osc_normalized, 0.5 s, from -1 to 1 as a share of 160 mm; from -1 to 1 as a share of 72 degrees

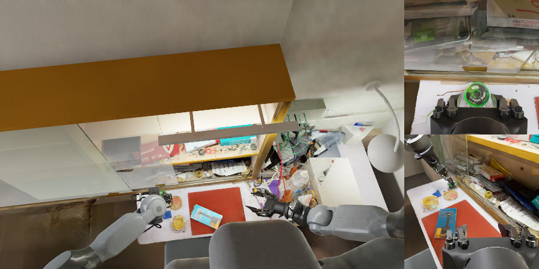R 335 -157 160, 41 71 -58, 87 -50 1, 60. L 410 231 36, 42 3 -91, 9 -100 0, 58. Camera 33 42 1423, 44 -1 -90, -6 -100 -2

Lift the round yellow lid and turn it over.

[0.000, 0.000, 0.000, 0.000, 0.000, 0.000, -0.35, -0.075, -0.021, 0.275, -0.002, 0.003, 0.000, -0.31]
